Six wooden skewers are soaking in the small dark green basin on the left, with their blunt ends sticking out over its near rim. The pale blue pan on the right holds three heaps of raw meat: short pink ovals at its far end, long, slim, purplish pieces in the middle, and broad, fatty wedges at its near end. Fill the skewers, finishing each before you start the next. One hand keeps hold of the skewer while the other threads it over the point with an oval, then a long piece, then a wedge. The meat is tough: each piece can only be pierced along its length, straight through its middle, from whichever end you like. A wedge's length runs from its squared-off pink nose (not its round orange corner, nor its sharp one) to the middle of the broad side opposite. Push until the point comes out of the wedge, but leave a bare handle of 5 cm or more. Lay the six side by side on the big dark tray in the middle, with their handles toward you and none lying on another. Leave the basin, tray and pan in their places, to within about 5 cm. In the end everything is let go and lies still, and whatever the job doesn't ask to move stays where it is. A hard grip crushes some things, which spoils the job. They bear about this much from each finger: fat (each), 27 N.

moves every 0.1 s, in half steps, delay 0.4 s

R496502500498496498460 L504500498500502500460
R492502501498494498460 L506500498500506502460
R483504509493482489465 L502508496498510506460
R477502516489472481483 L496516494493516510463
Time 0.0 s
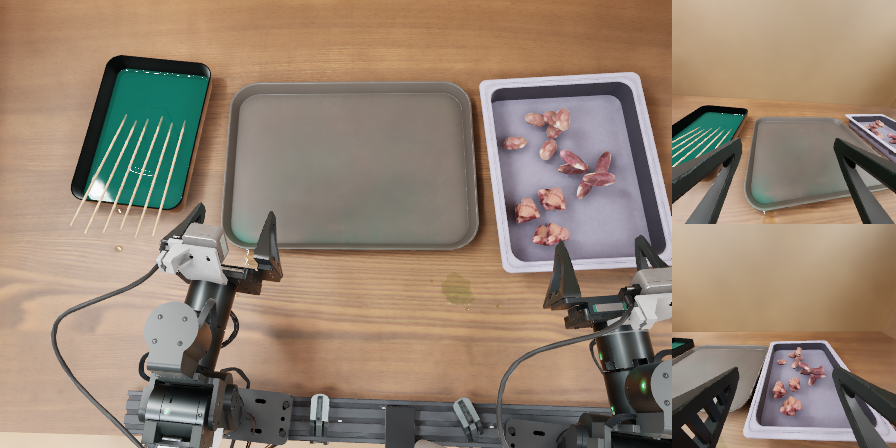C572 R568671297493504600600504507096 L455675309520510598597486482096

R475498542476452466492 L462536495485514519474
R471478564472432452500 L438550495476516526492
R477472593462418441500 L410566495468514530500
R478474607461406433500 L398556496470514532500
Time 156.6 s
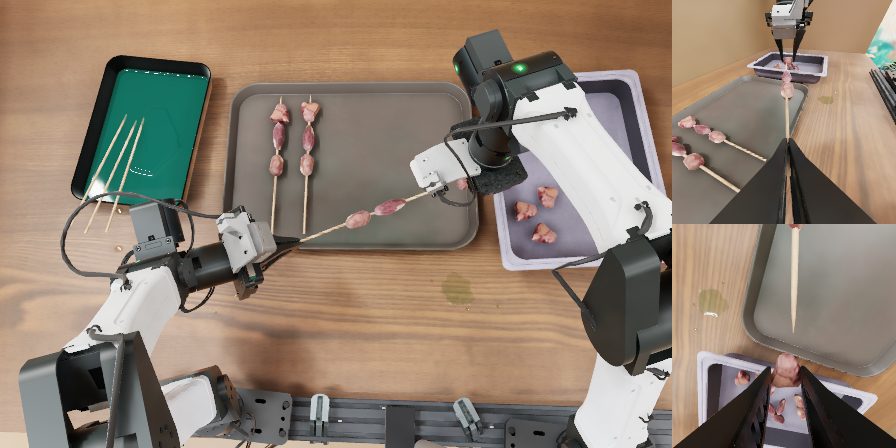C572 R537695327496600498465501594031 L473695304588534534536499407003

hold
hold
hold
R498500500
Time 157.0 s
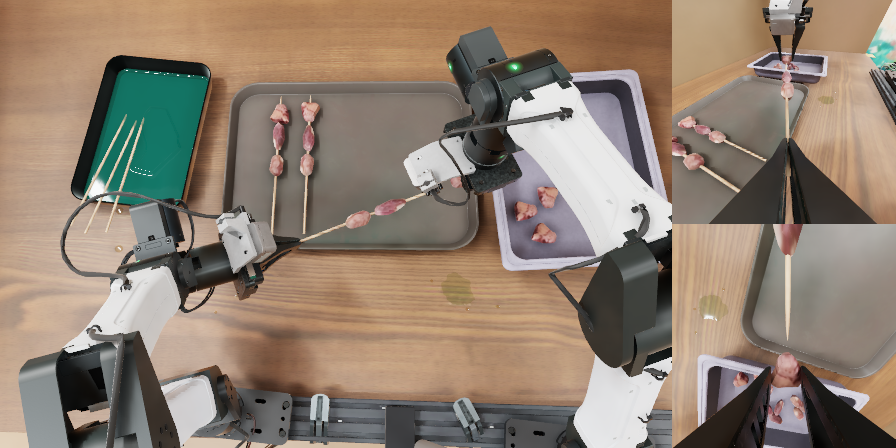C572 R534694327494600499465499594031 L473695304588534534536499407003

hold
R496500498
R494502498
R492502497
R490502495
R488502495
R484502495
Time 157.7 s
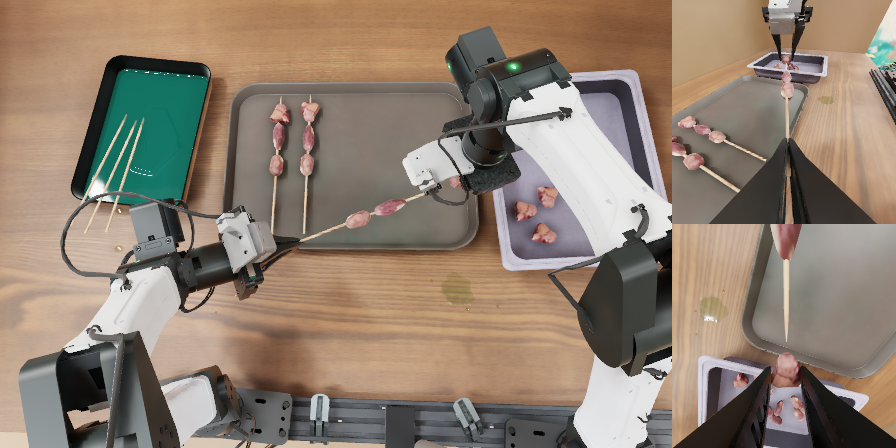C572 R534693327494600499465499594031 L473695304588534534536499407003

R481500493500502502500
R475500490500504502500
R461500487500506504500
R449498482500506504500
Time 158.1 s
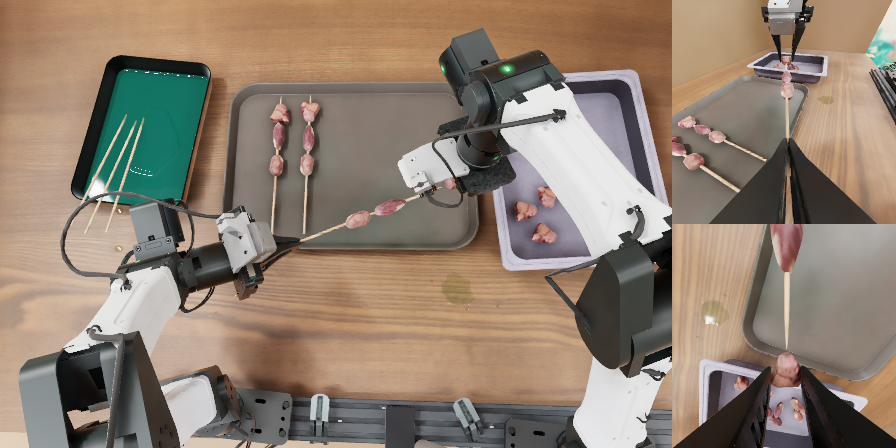C572 R532693326494600498465499594031 L473695304588534534536499407003

R451498482500506504500
R459498485
R471498492500502502500
R478498496
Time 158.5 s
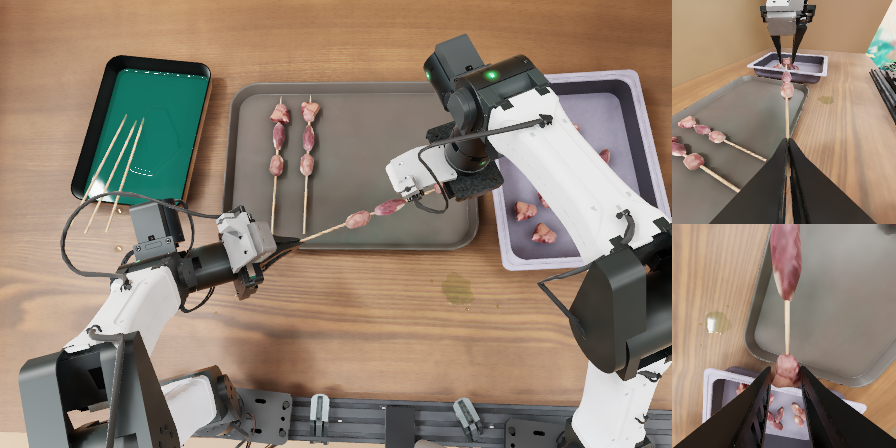C572 R527693324493600498465500594031 L473695304588534534536499407003

R484500499
R490500499
R494500500
R496500502
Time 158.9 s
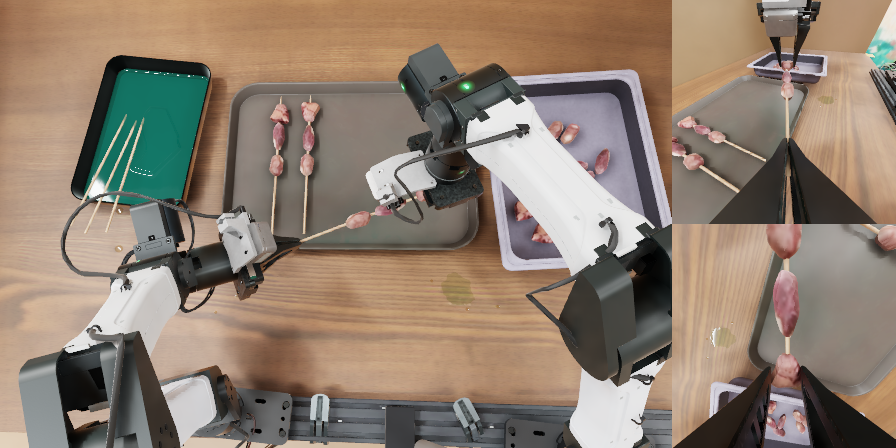C572 R521693321493600498466500594031 L473695304588534534536500407003

hold
hold
hold
hold
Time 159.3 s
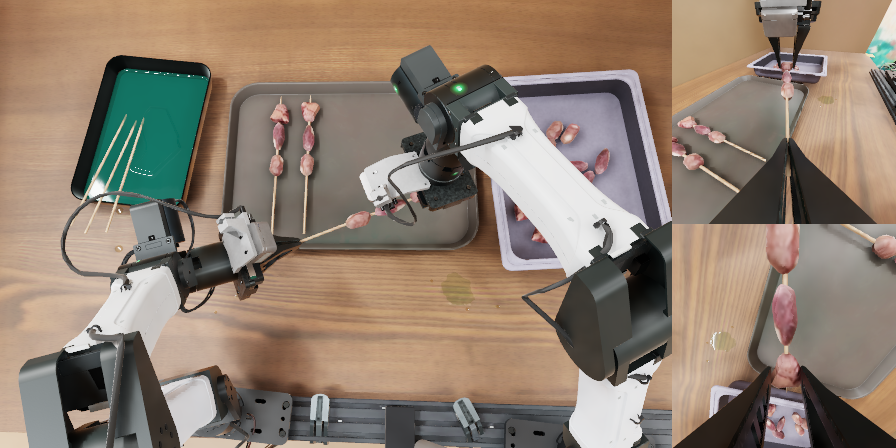C572 R520693321493600498466500594031 L473695304588534534536500407003

R498500502502500502522
R500500500500500502522
R500500500500500500512
hold
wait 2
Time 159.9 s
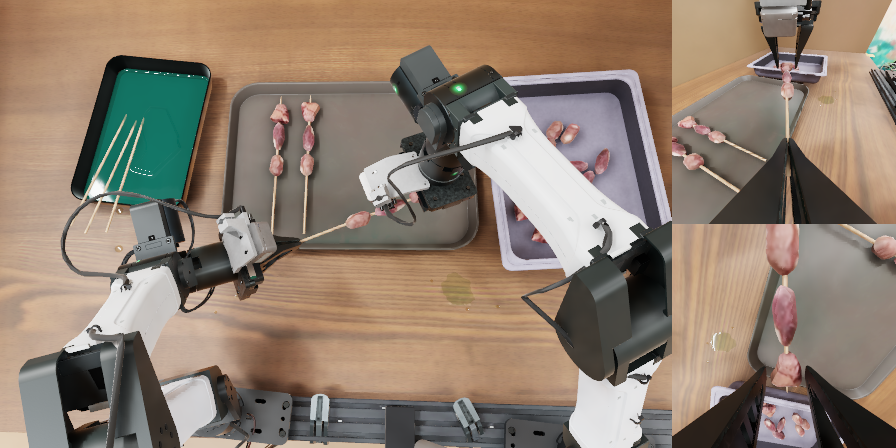C572 R519693321492600497467500594046 L473695304588534534536500407003

R502498502
R502496502
R510480505502502500500
R516464507502506500500
R543458517500542500500
R566460531500576498500
R587476541498616498500 L500502500492496497498
R595488545500638498500 L500502498486494497498
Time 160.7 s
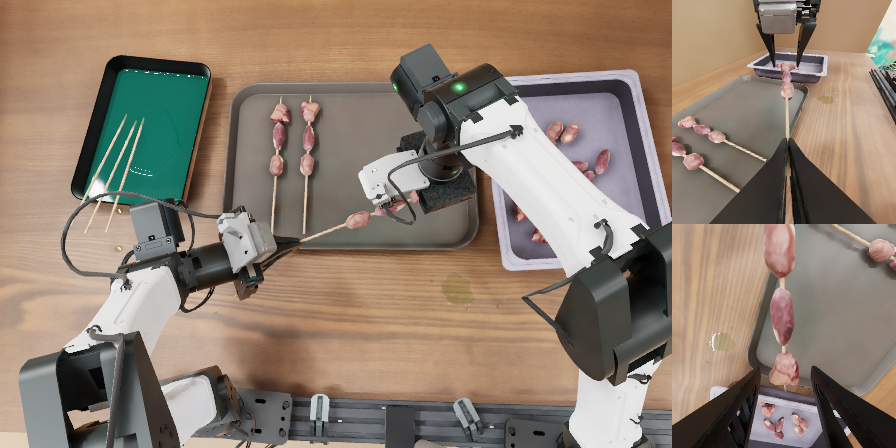C572 R519692321492600498467499594052 L473695304588534534536500407003

R597496545500650496500 L502504506478482496498
R599502544500654496500 L503506512474470498498
R605508540498656496500 L508502527474452500498
R609516538496658496500 L507500539470438500498
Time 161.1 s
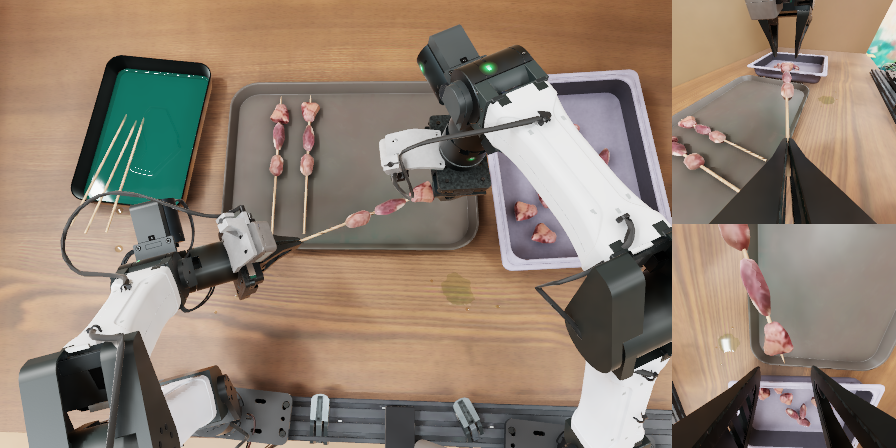C572 R527689325492600498502502600052 L473695304588534534537499407003

R613520541494658496500 L504498548470422498498
R617528543494658496500 L498500556474412496498
R618530551494658496500 L490504557478406496498
R618524555496656496500 L480508557482400497498
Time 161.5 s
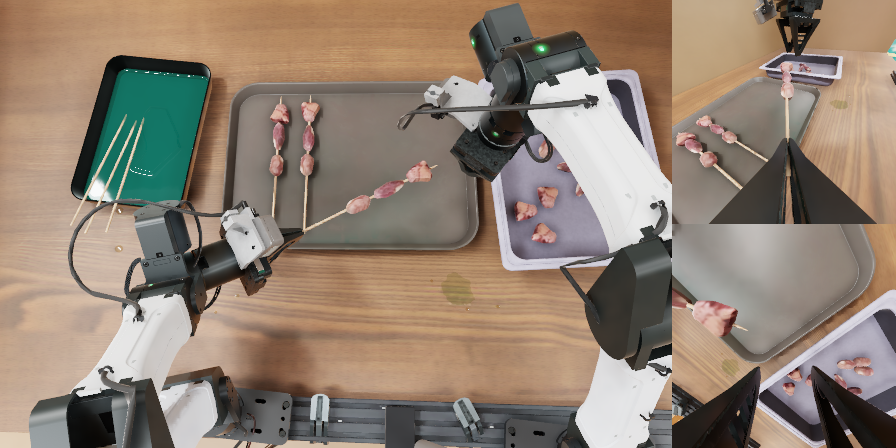C572 R540689334492600505570502571052 L475693308582534546548504412003

R612522551496642496500 L472512552486398497498
R607528542496626496500 L466512550492398499498
R576540524496584496500 L464518547494398500498
R551546510496548494500 L466516548496400498498
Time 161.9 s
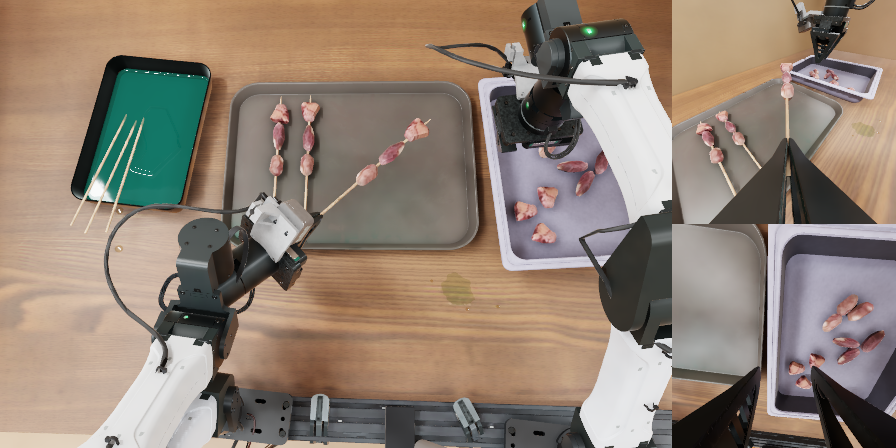C572 R556694341497600505600503502052 L481690312566537566571500429003

R532534502498522494500 L476508550502404498498
R522526496496510494500 L488498549508410497498
R521522488494506494500 L491508539508430499498
R521520488494506494500 L488524529508450501498
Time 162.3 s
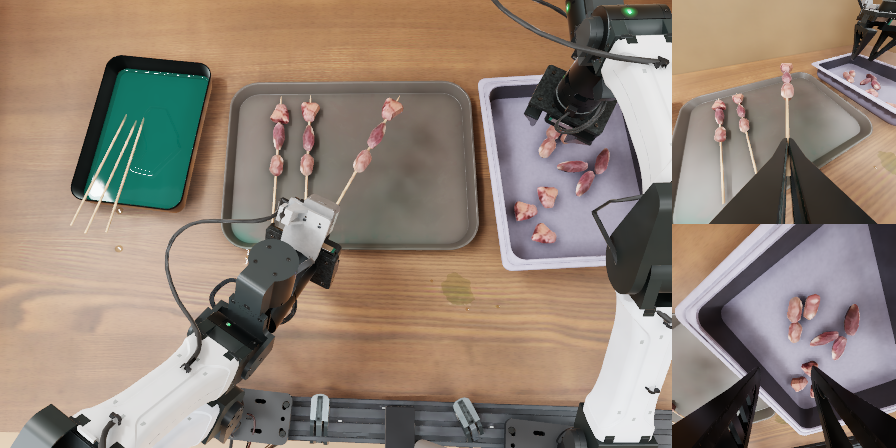C572 R568698349499600504585503448052 L486695314539544581591497458003

R521520488492504493500 L483536519506468500498
R521516488494504494500 L487540515506480500498
R521516490494504494500 L489532511506486500498
R519514489494502494500 L485534507504488504498
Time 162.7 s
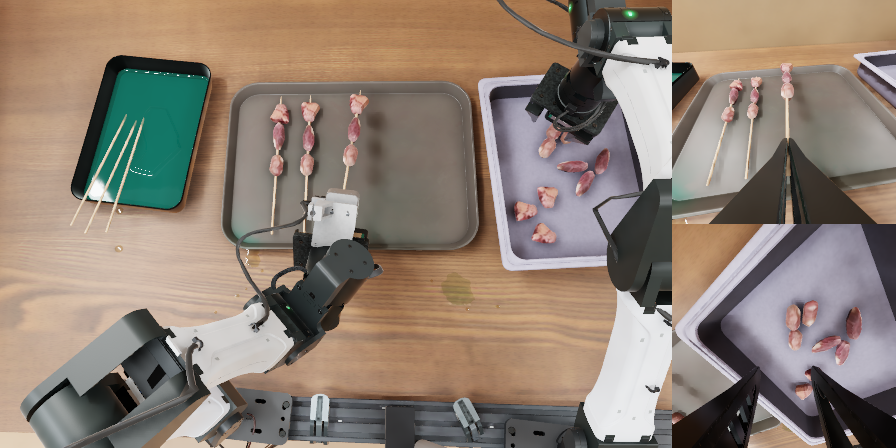C572 R569700350499600506582504443052 L488701318511549587599500488003

R514508495496502494500 L482528503504488506498
R510506495 L478524500503488508498
R506506496 L478514500503488508498
R504502498 L480508500504490506498
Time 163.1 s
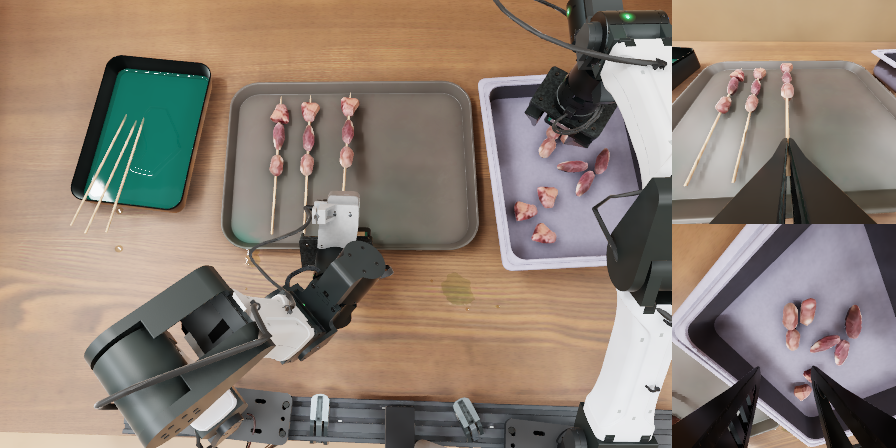C572 R570701349500600504582502443052 L489708320506548588600497494003

R502500498 L480504500504490506498
L480504500504490506498
L480504500504490506498
L480504500504490506498
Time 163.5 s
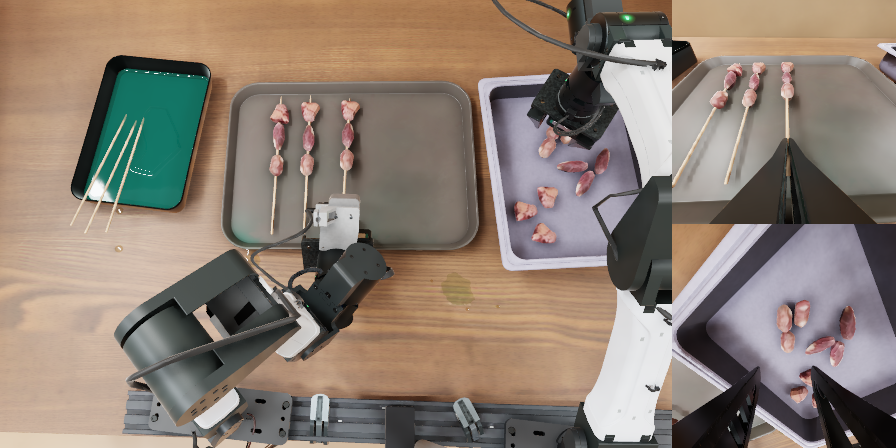C572 R571702349502600503582500442052 L489711320506548588600497495003

L482504499502492506498
L488502499502494504498
L492500499
hold
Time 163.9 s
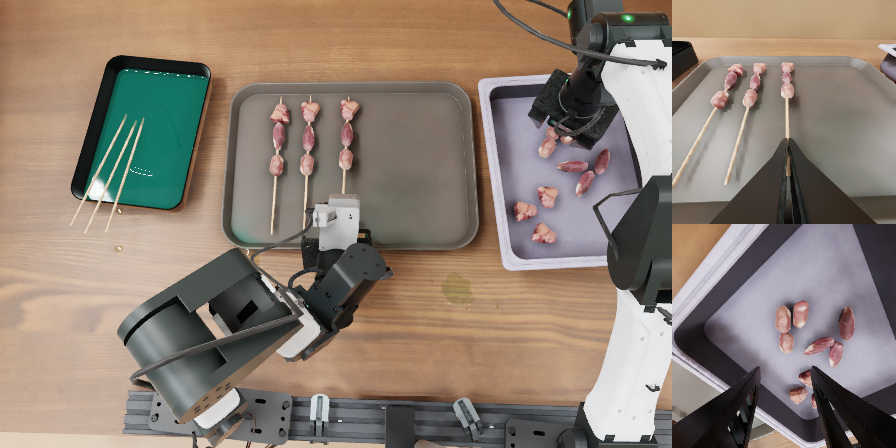C572 R571702349503600503582500442052 L488711321505547588600497496003

hold
hold
hold
L502500500500500500518
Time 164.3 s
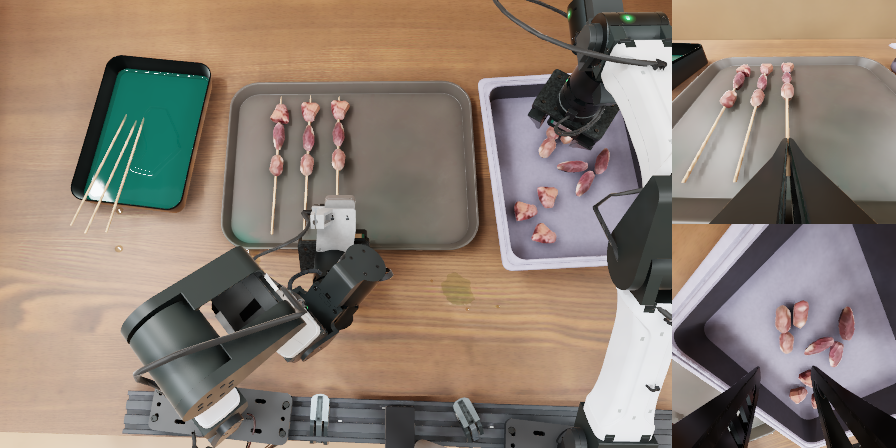C572 R571702349503600503582500442052 L486711321501546589600500499003

L502500500500500500518
L502500500500500500513
hold
hold
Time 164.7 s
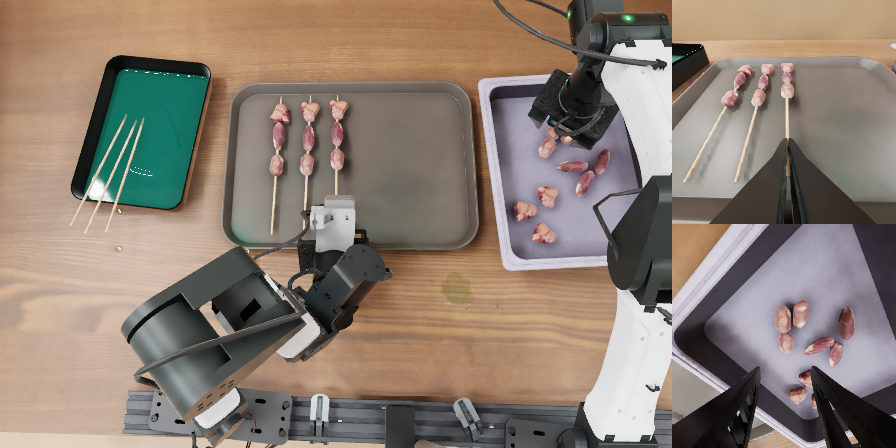C572 R571702349503600503582500442052 L486711321500546589600500500005

hold
L502498502
L504494502
L508474503500504498500
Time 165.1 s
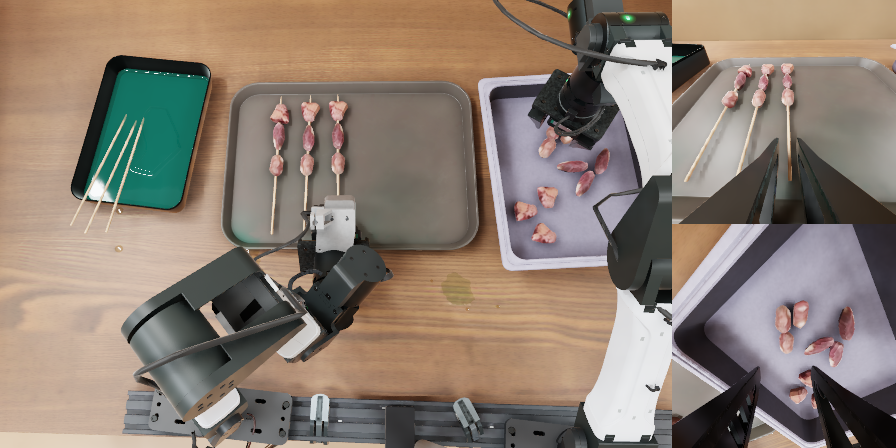C572 R571702349503600503582500442052 L486711320500546589600500500019

L514450505502506496500
L497416518505510492500
L476398528503514492500
L431404541502518494500
L402418549502522496500
